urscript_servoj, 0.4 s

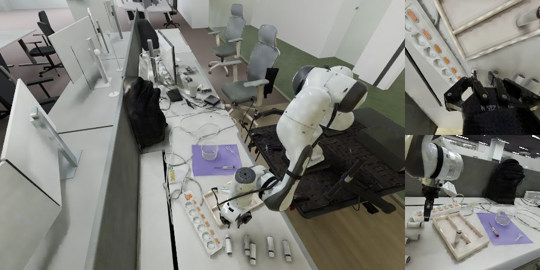R joints 32 32 -4 -119 16 156 -65, 537 278 78, 5 9 -99, -98 21 -3, 40. Camera 746 550 931, -18 -71 -68, -97 25 -1
servoj([0.5499, 0.5550, -0.0688, -2.0780, 0.2794, 2.7278, -1.1393])
rq_move(139)

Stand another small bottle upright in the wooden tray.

servoj([0.2072, 0.6361, 0.2658, -2.0548, 0.5689, 2.8775, -1.4919])
rq_move(140)
